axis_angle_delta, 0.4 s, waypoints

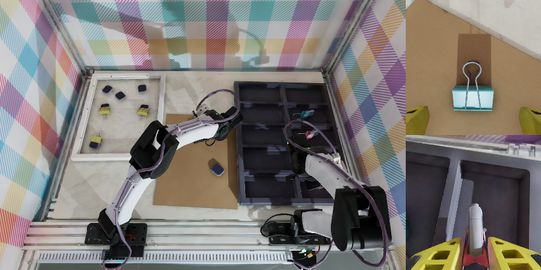R 178 -402 69, 7 -65 -76, -99 -13 2, 19. L 398 17 48, 56 32 -76, 48 -88 -1, 75. Camera -167 10 960, 51 0 -86, 0 -100 -1

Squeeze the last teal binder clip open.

right position: -0.6 0.1 -3.6; rotation: 0.01 0.79 -0.61 1.3; gripper: 0.7
left position: 1.1 0.8 -3.1; rotation: -0.17 0.96 0.22 0.8; gripper: 7.6
